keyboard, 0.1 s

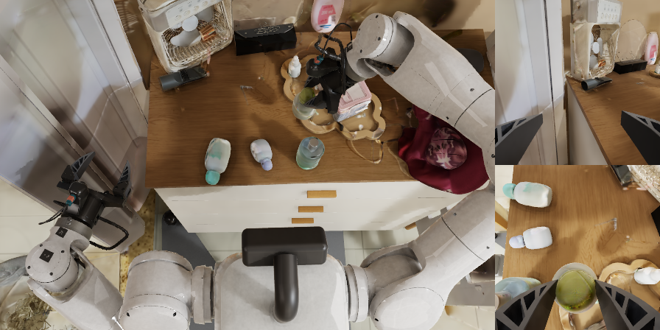R 152 931 453, -47 88 0, 1 1 100, 38. L -304 966 306, 26 26 93, 97 -2 -26, 90. Camera 1083, 1 96 30, 100 -1 0

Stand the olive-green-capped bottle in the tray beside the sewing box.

R> d6 w2 x38
